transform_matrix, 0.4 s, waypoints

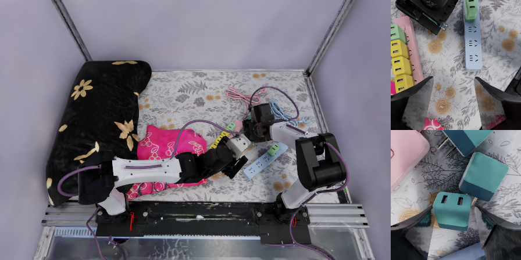R 327 -236 19, 48 6 -88, 16 -99 2, 59. L 170 -121 158, 54 -69 -48, -79 -61 -1, 61. Camera -181 3 952, 51 2 -86, 1 -100 -2
right matrix: 0.864 0.165 0.476 0.327 0.155 -0.986 0.060 -0.236 0.480 0.022 -0.877 0.019; gripper: 0.059
left matrix: 0.286 -0.794 0.536 0.170 -0.389 -0.608 -0.693 -0.121 0.876 -0.010 -0.482 0.158; gripper: 0.061

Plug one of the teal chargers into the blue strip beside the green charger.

right matrix: 0.866 0.156 0.474 0.326 0.133 -0.988 0.081 -0.235 0.481 -0.007 -0.877 0.016; gripper: 0.058
left gripper: 0.062
